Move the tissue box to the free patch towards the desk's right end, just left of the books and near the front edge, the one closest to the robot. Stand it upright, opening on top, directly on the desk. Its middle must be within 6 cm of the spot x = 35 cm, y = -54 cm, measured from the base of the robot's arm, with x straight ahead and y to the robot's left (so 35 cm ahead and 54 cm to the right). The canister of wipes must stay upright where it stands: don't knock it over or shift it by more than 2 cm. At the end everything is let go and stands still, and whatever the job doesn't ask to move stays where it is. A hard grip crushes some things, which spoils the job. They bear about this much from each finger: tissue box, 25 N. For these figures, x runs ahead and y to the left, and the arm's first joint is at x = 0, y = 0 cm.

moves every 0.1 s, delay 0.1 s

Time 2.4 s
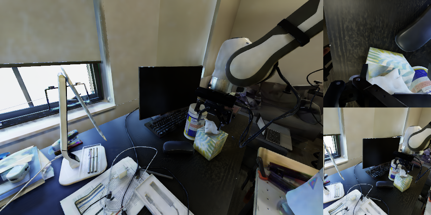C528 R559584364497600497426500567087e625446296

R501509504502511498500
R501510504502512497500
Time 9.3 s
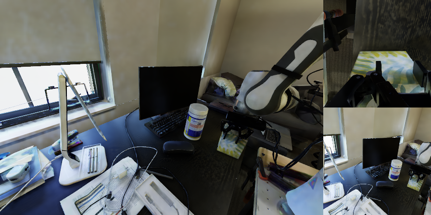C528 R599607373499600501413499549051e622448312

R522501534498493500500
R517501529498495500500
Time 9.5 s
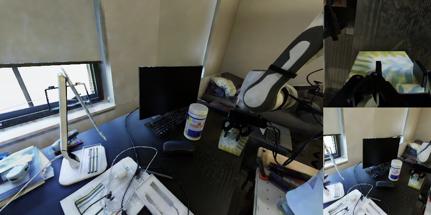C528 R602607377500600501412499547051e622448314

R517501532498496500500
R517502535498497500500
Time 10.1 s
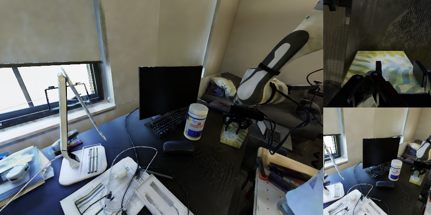C528 R610607391501600501411500545051e621451322

R515501533498498501500
R516501536
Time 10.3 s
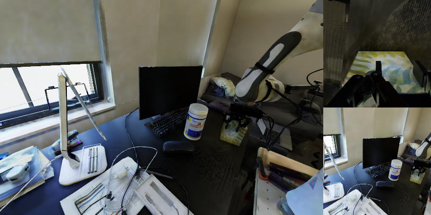C528 R613607397501600501411500545051e621452326

R512501530498498501500
R514501533498498501500
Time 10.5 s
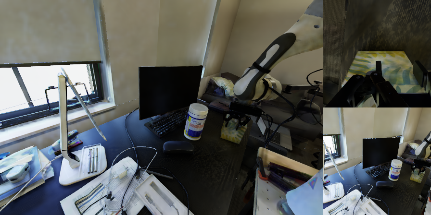C528 R615607401501600501411500545051e621453328

R515501536498498501500
R511500530498498502500
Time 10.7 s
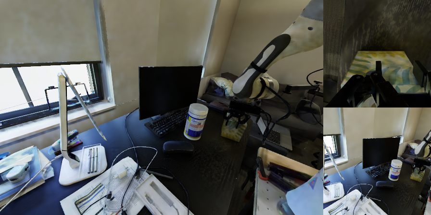C528 R617607406501600501411501545051e620454330

R513500534498498502500
R513501536498498502500
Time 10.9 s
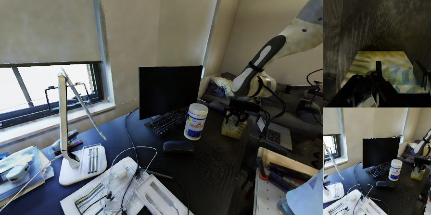C528 R620607411501600501411501545051e620455333

R510500531498498502500
R511501534498498502500
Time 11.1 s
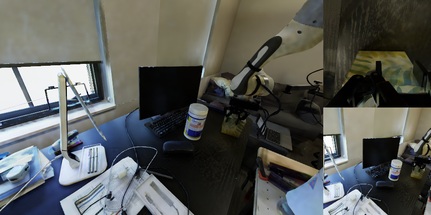C528 R623607416501600501411501546051e621457336

R512501537498497502500
R509500531498497502500
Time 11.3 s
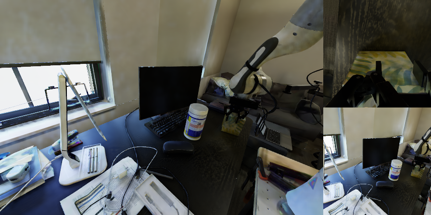C528 R625607420501600500411501546051e621459339

R510500533499498502500
R509500532499498502500
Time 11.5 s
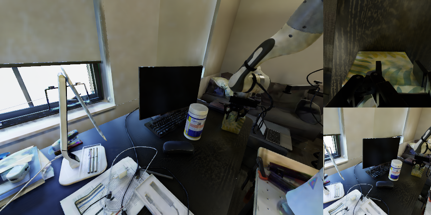C528 R628607425502600500411501545051e621460342

R508500531499498502500
R504500523498497502500
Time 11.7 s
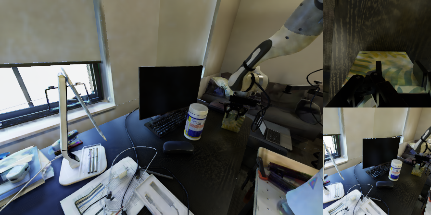C528 R630608430502600501411501546051e621462344

R502499520498497503500
R500499518499497503500
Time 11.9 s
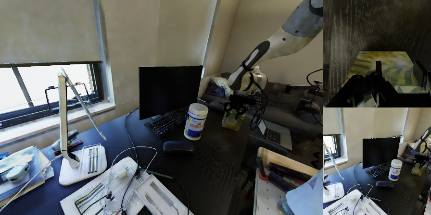C528 R632608433502600500411502546051e622464346

R500498517499498503500
R499498515499498503500
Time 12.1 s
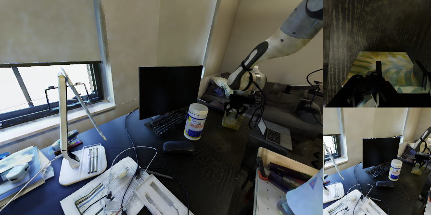C528 R633608436502600500411502545051e622465348

R498498513499498503500
R497498512499497503500
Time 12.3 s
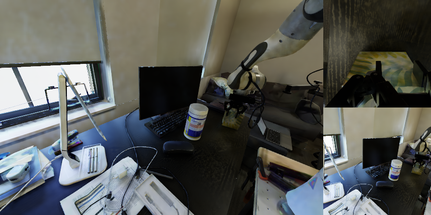C528 R634608438502600500411502546051e622466349

R496498511499497503500
R496497511499497503500
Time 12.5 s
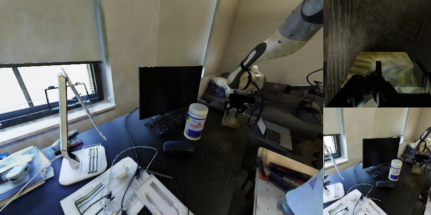C528 R635608439502600500411502546051e622467350

R495497509499498503500
R494497506499498503500
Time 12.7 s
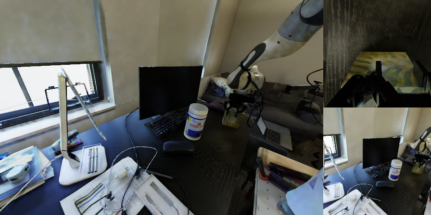C528 R635608441502600500411502545051e622467351

R493497504499498503500
R493497502499498503500
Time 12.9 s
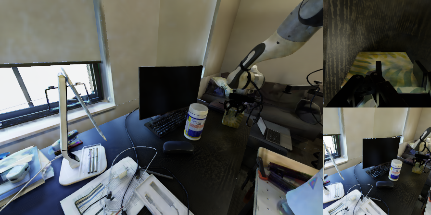C528 R636608441502600500411502546051e622468351

R492497501499497503500
R493497501499498502500
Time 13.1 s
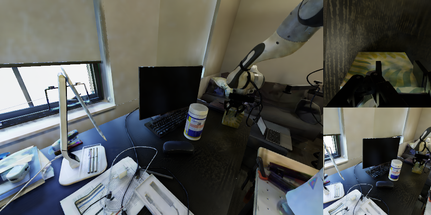C528 R635608442501600500411501545051e622468351

R495498500
R496499500
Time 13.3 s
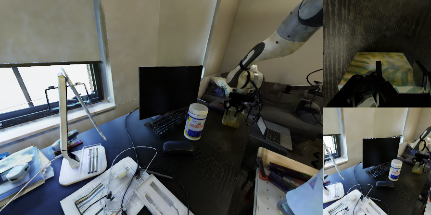C528 R635608442500600499410500544051e622468351

R497499499
hold
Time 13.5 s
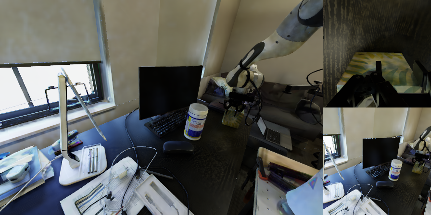C528 R634608442500600499410500544051e622468351

hold
hold
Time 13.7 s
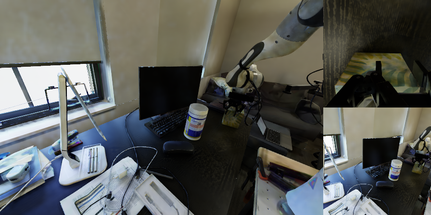C528 R634608442500600499410500544051e622468351

hold
hold
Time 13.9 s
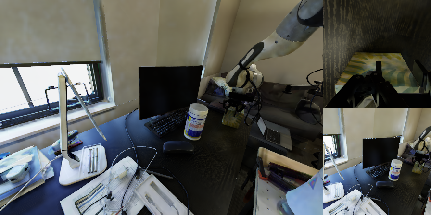C528 R634608442500600499410500544051e622468351

hold
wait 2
R497498492500500500536
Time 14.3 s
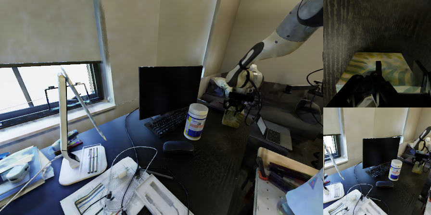C528 R634607442500600499410500544051e622468351

R493495486501501500536
R491477481501501500534
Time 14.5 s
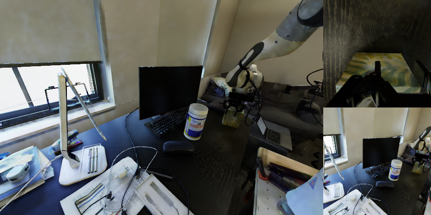C528 R634608442500600499410501543058e621468351

R490457478501501500524
R491434480502502500515
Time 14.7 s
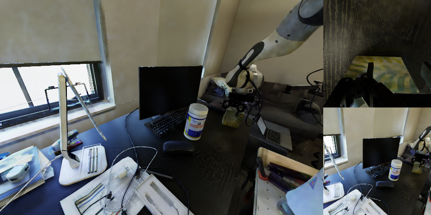C528 R632607440500600498410501543077e621466349

R493419481501502500505
R497411483
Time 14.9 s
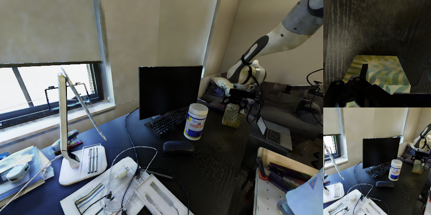C528 R631598439499600499410500543087e621462344

R500411486
R502437488
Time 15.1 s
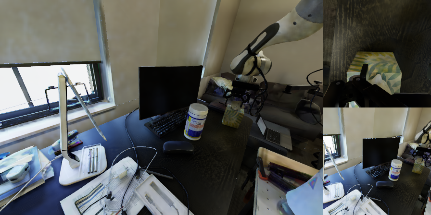C528 R630582437498600499410499543087e623456335

R503464490
R504487493
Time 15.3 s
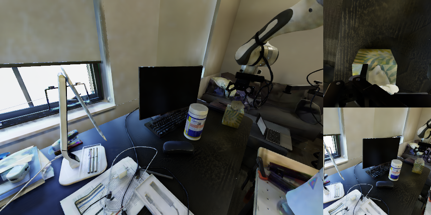C528 R629573436497600500410498543087e624453330

R504500495500501497500
R504503496500501497500
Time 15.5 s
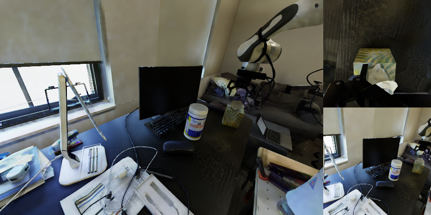C528 R629572436497600500410498543087e625453329

R504501498500501497500
R503500499
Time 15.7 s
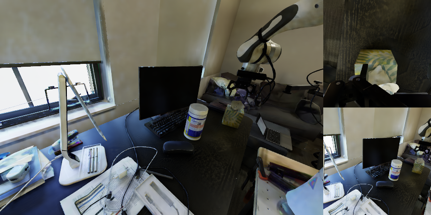C528 R630573435498600499410499544087e625453329

R502499501
hold
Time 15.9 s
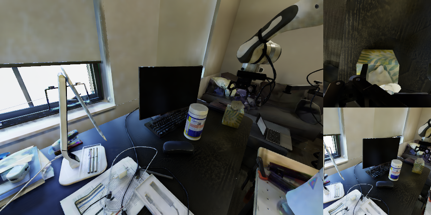C528 R630573434499600499410500544087e625453329

hold
hold
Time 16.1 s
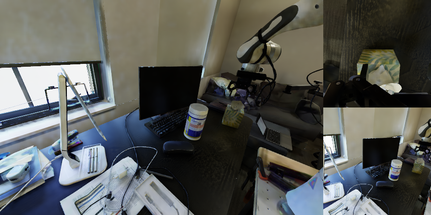C528 R630573434500600499410501544087e625453329

hold
hold
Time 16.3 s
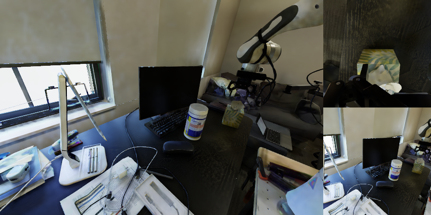C528 R630573435500600499410500544087e625453329

hold
hold
